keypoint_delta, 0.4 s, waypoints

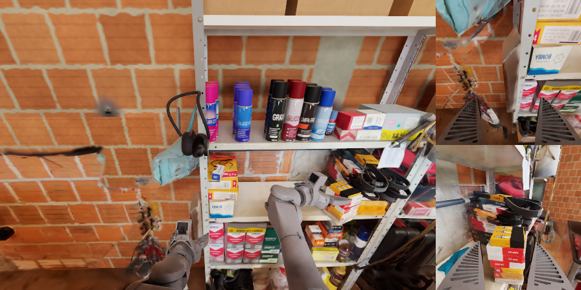R 493 511 574, 87 26 41, 42 -1 -91, 107. L -103 626 452, 0 62 78, 100 1 -1, 119. Base. Camera 685, 0 45 89, 100 0 0

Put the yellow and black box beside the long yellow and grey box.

R538511518498499504501500496 L500500500504500500495500500
